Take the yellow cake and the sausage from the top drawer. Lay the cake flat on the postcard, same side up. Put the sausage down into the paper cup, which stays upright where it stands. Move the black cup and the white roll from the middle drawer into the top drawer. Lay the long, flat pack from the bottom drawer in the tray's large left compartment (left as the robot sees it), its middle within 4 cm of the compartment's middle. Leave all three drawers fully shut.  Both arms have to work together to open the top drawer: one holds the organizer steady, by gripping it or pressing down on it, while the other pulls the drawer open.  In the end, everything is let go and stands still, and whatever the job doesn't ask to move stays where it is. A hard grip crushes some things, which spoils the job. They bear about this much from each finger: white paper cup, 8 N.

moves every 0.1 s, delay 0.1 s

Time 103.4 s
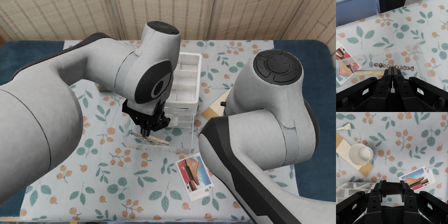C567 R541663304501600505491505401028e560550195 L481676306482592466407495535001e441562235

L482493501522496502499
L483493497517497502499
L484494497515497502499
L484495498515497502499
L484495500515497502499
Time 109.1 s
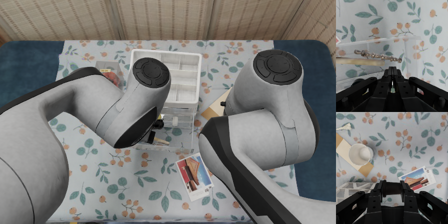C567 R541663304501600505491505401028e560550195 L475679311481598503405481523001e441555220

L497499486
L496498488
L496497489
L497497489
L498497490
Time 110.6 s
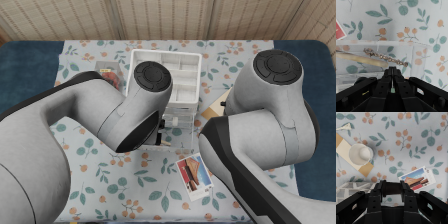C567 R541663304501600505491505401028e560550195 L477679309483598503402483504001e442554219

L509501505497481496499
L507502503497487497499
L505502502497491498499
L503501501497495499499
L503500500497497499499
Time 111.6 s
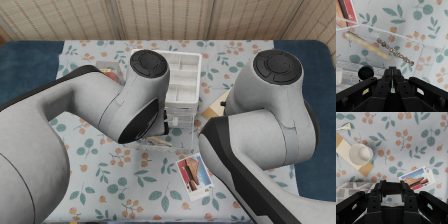C567 R541663304501600505491505401028e560550195 L479678312487599499402487483001e441555220

L487459499
L488465498
L490474497
L493484496
L495492495
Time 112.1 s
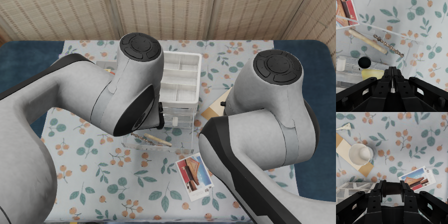C567 R541663304501600505491505401028e560550195 L477668313487599499402487483001e442553215

L496495495
L496496496
L496496496
L496496496
L497496497
L498496497
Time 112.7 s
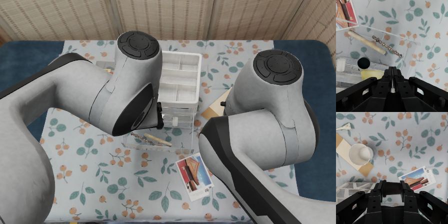C567 R541663304501600505491505401028e560550195 L476667312487599498402487484001e442553214

L499498498
L499499498
hold
L500502499
L500502499
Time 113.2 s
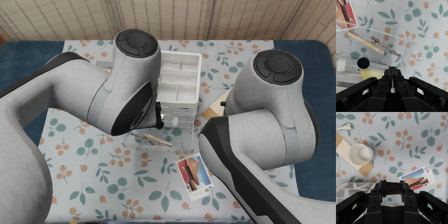C567 R541663304501600505491505401028e560550195 L476665312487599498402487485001e442553213

L500502499
hold
hold
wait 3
L490497504500500500540
L479494507500500500540
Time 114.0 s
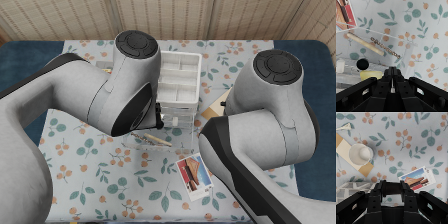C567 R541663304501600505491505401028e560550195 L476666311487599498402487485003e442553213

L466492511501500500540
L456490512501501499540
L461491510501501499540
R499500500 L460493509503502498540
R498500500 L460496509505503496534
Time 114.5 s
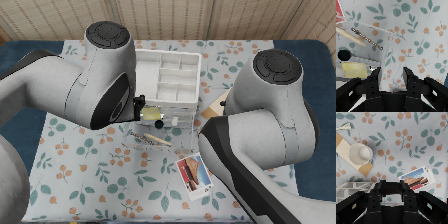C567 R541663304501600505491505401028e560550195 L463663315488599498402487484043e440552211

L467498507505503496525
R493500501 L463499507506503496516
R488500502 L461498508506504496508
R484500503 L457498510507504495500
R486501503 L467498507505503496500
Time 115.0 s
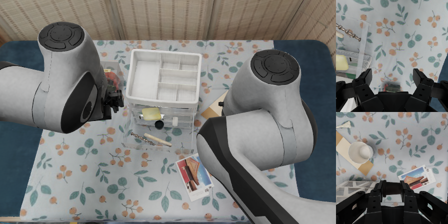C567 R539663304500600505492505400028e560550195 L449662318492600505401493487072e439551207

R477501505 L465499508505503496500
R469502506 L464499509506504496500
R468501506 L469499508506504497500
R462502508 L473499506505503497500
R458502509 L480499505504502498500
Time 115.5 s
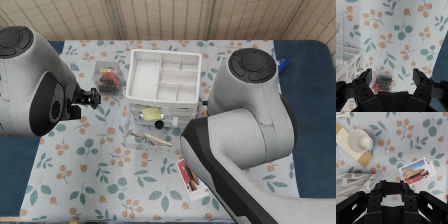C567 R530663305500600505493505400028e558550197 L435662320498599511401499490072e437551205

R465502508 L488500504503502498500
R463502509 L494500503
R462502509 L498500502
R466506509
R471510508
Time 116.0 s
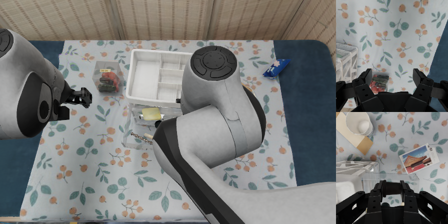C567 R516663307500600505493505400028e555550203 L430661321500599513400501491072e436551205

R482520506
R491526505
R497522505
R499522505
R499520504502502500490
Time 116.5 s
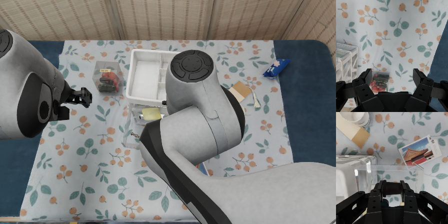C567 R510670307501600502493502400028e552551209 L430661321500599514400501492072e436551205

R500518504503502500490
R500516503503502499490
R501515502503502499490
R502512501503502499490
R502511500503502499490
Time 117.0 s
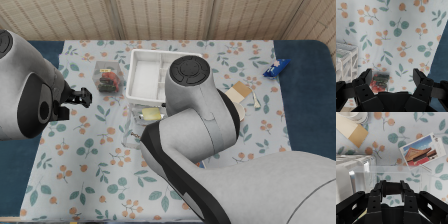C567 R509675308500600502492502400028e551552213 L430661321500599514400501492072e436551205

R502511500503502499490
R502510500503502499490
R502509500503501499490
R502508500503501499490
R502506500504501499490
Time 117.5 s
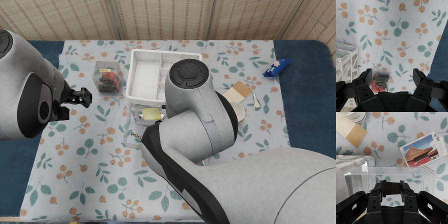C567 R509678308500600501492501400028e550553215 L430661321500599514400501492072e436551205

R503504500504501499490
R503503500504501499514
R503502500503501499511
R503502500503501499511
R503501499503501499505
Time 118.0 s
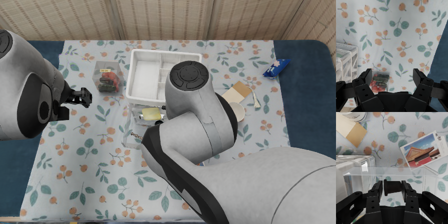C567 R509679308500600502491502400037e550553215 L430661321500599514400501492072e436551205

R502501499
R502499499
R502498499
R502497499
R502497499
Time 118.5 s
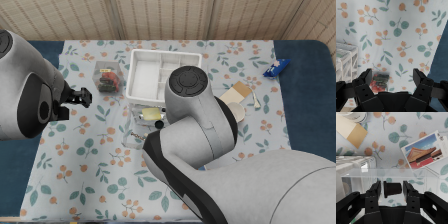C567 R509680308501600505491505401040e550553215 L430661321500599514400501492072e436551205

R501497499
hold
hold
hold
hold
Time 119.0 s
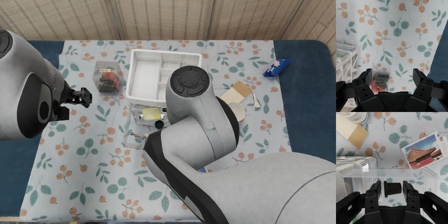C567 R510679308501600505491505401040e551553214 L430661321500599514400501492072e436551205

hold
R500498500
R500495500
R500487500
R500479500
R498472500
R495468500498501499500
R485472502498504499500
R476478503497506499500
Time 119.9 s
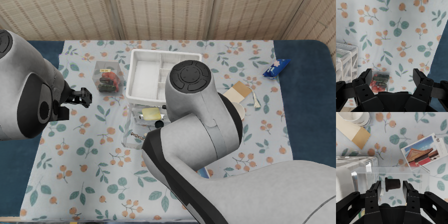C567 R510672308501600506490506401040e551552210 L430661321500599514400501492072e436551205

R465489505496509499500
R457498506495511498500
R452505508495512498482
R449510511495513498482
R448512512494513498485
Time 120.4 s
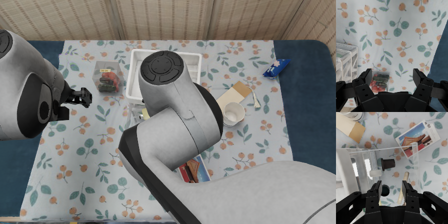C567 R498667307503600504479505402032e549552211 L430661321500599514400501492072e436551205

R449512513494514497495
R453512514494512497500
R457511514495511497500
R467515513496508498500
R476518511496506498500
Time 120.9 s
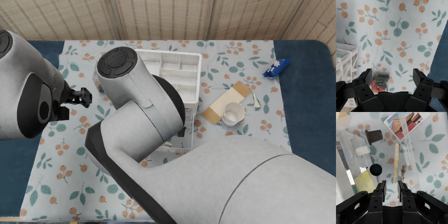C567 R482670308505600500464502407022e543556220 L430661321500599514400501492072e436551205

R485521509497504498500
R491521508497502498500
R493519507
R493517507
R493514507
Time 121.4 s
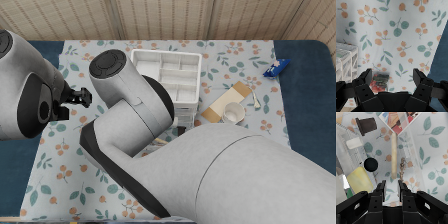C567 R479676308507600497461500408022e540559226 L430661321500599514400501492072e436551205

R492512508
R492510508
R492508508
R492507507
R492508507
R491508505
R491508502
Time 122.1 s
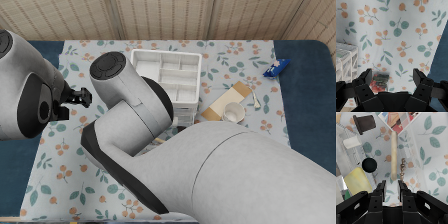C567 R479678309507600497461500408022e540559227 L430661321500599514400501492072e436551205

R492507499
R493507496
R495506497
R496505497
R497505498
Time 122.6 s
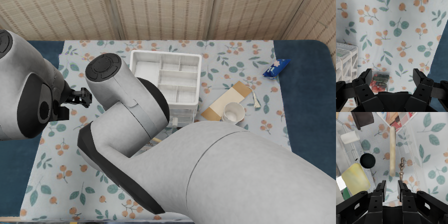C567 R477678308507600497461500408022e539560228 L430661321500599514400501492072e436551205

R498505499
R497505499
R497505499
R498505499
R498504499
R499503500
R499502501
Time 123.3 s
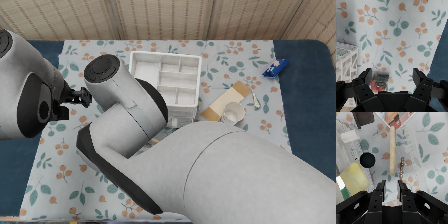C567 R476679307507600496461499408022e538560228 L430661321500599514400501492072e436551205

R499502501
hold
hold
hold
hold
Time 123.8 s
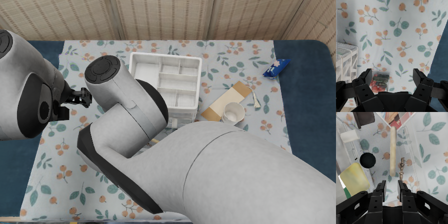C567 R476680308507600496461500408022e538560228 L430661321500599514400501492072e436551205

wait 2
R500499500
R500499499
R500498499
R500497498
R500497498
R500496498
R500495497
R500494497
R500493496
R500492496
R500491496
R500489496
R500486497
R501486499
R503486501
R504489503
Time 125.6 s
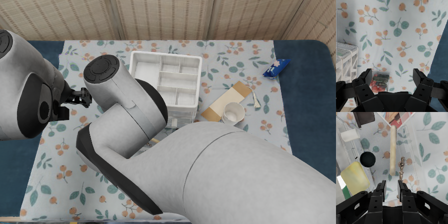C567 R476679308507600497461500408022e538560228 L430661321500599514400501492072e436551205

R506491504
R505492503
R505493501
R505494500
R505494500
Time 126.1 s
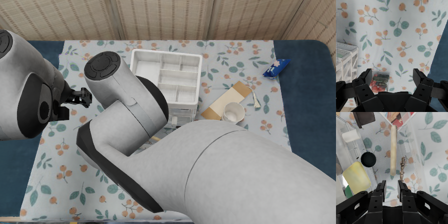C567 R476678310506600498460501408022e538560228 L430661321500599514400501492072e436551205

R505494500
R504494500
R503494500
R502495499
R501497499
R500498498
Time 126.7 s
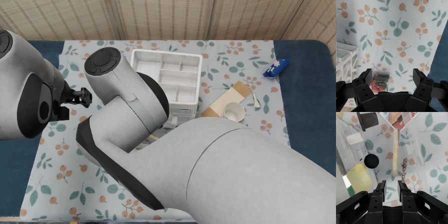C567 R477677310508600497460500408022e539560228 L430661321500599514400501492072e436551205

R499499497
R499499498
R499499498
hold
hold
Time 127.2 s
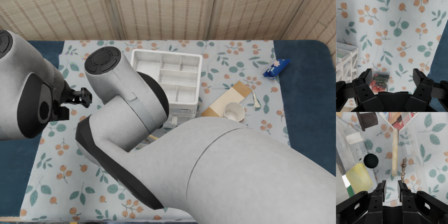C567 R477676310507600496461499408022e539560228 L430661321500599514400501492072e436551205

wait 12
R501501500501501500500
R501501501503501500500
R501502504505502499500
R501502507508503498500
R500502508509502498500
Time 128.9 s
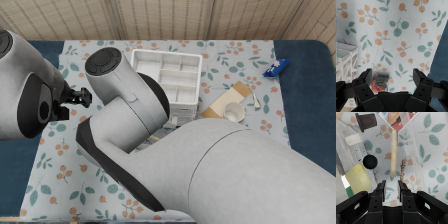C567 R477676310507600497460500408022e539560227 L430661321500599514400501492072e436551205

R500503508509502498500
R499502506507501498500
R500501505505501499500
R500501505505501499500
R500501505504500499500
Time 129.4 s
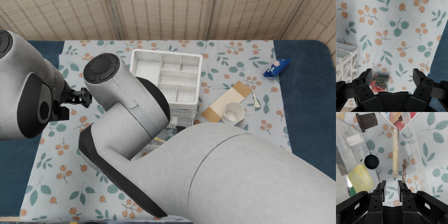C567 R477677310508600501459505409022e539559227 L430661321500599514400501492072e436551205

R500503504503500499500
R500505502
R500506502
R500508502
R500508502
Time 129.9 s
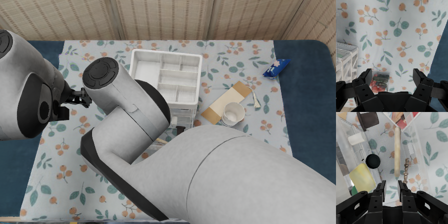C567 R478677311508600504459507409022e539559226 L430661321500599514400501492072e436551205

R499509503
R498508503
R498507503
R498506504
R498505504
